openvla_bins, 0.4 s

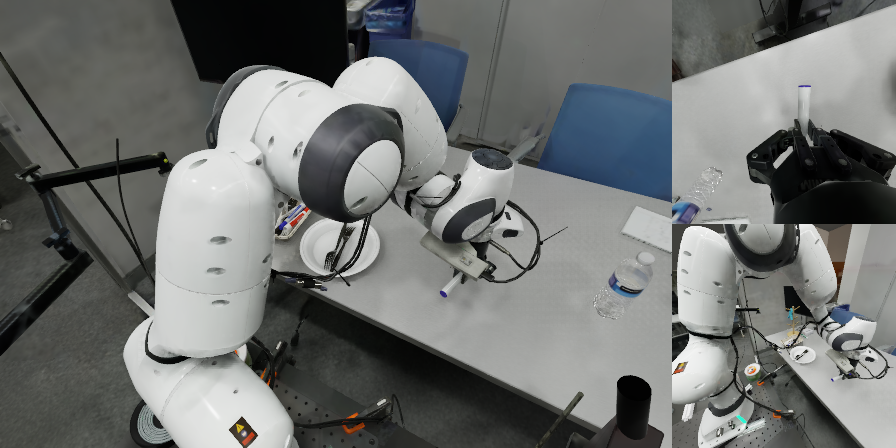R 293 121 933, 7 68 73, -68 -50 53, 18. Camera 866, -8 -70 -71

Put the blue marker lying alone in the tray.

128 128 128 128 128 128 0
